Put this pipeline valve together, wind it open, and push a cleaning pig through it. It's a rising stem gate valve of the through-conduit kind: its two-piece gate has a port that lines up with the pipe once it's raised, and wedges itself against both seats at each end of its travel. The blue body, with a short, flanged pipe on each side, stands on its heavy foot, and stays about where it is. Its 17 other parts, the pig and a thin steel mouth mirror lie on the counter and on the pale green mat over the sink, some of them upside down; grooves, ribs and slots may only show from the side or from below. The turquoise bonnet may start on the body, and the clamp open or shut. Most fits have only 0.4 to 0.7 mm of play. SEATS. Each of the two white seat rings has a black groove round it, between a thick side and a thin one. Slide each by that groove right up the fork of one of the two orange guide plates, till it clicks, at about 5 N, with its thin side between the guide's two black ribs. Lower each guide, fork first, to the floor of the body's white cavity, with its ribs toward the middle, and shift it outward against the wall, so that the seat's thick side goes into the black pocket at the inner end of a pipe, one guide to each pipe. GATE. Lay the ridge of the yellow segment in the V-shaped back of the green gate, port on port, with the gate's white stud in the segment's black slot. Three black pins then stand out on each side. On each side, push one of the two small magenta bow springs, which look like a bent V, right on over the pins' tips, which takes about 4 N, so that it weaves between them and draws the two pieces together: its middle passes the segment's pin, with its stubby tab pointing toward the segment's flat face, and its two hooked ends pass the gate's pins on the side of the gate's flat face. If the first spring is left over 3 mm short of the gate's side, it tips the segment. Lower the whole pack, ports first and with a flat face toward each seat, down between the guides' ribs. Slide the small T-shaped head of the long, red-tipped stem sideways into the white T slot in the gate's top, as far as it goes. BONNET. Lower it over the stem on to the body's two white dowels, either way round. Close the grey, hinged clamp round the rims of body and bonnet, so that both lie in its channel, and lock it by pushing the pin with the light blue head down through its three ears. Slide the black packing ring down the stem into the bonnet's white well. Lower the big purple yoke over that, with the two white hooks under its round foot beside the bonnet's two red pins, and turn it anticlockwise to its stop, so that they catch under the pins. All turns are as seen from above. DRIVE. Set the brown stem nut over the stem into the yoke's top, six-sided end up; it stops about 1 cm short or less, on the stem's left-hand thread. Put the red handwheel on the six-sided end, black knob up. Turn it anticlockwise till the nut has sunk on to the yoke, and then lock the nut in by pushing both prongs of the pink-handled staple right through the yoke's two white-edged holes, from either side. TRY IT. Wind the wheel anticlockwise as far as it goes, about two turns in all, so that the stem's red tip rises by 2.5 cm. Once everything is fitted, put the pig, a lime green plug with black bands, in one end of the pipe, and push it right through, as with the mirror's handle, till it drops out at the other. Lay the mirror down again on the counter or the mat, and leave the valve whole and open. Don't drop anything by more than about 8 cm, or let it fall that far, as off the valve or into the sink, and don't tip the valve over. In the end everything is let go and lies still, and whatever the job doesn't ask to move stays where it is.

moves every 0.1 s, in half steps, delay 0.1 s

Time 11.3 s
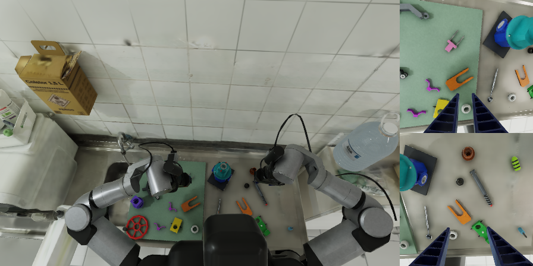C561 R564740320492599511597510479054e618673275 L477738319521595521598478501020e405684281

R468500528490532515500
R467500531490534515500
R467502531488532516500
R467502531487532514500
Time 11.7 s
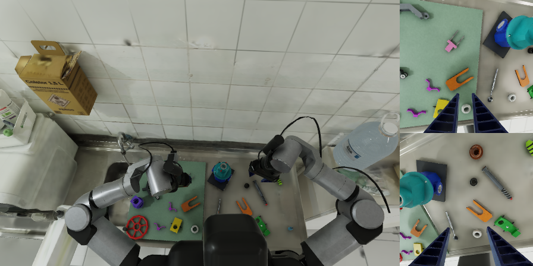C561 R556739326483598506588518456054e615674280 L477738319521595521598478501020e405684281

R465502532486532512500
R462502531485532513500
R464504530485532513500
R464506530485532513500
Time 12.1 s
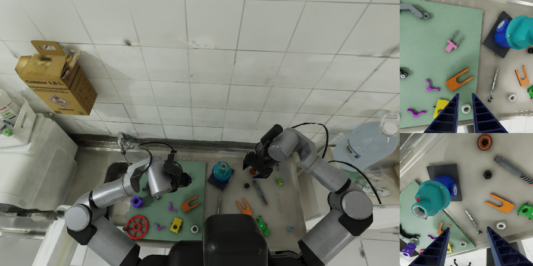C561 R549739332474597501573520435054e610676285 L477738319521595521598478501020e405684281

R464508530485532513500
R465510527484532512500e481526527
R464512525482530513500e481528527
R461514525482528513500
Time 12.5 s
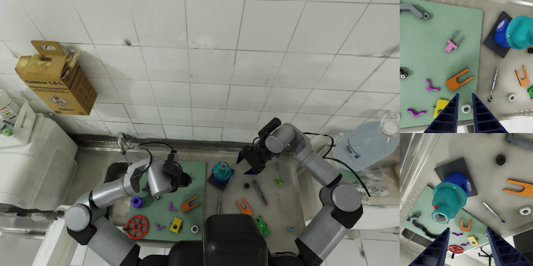C561 R541741337465594496554517418054e606680290 L477738319521595521598478501020e405684281

R462514526481530511500
R467518519483528510500
R472518516484524509500
R479516512485518506500
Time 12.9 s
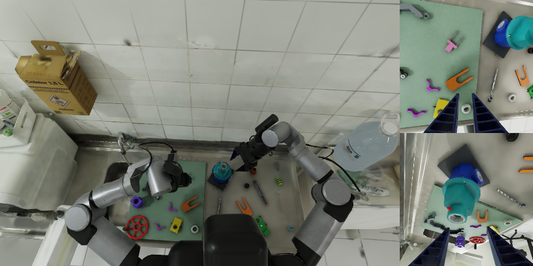C561 R534744342457590493535510407054e603683294 L477738319521595521598478501020e405684281

R488510507493510504500
R491510505495508503500
R489510502492510502500
R488510503492508502500
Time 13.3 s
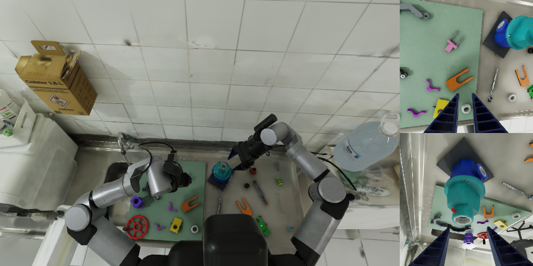C561 R531746343454588492528506404054e601685295 L477738319521595521598478501020e405684281

R490508503495506503500
R490510503495508503500
R492510502494508501500
R492510502494506501500
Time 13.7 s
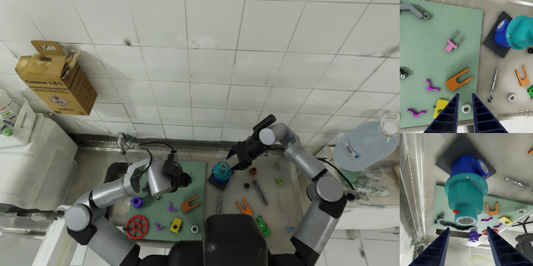C561 R529747344452587491523503403054e601686296 L477738319521595521598478501020e405684281

R492506502495506503500
R496504500
hold
hold
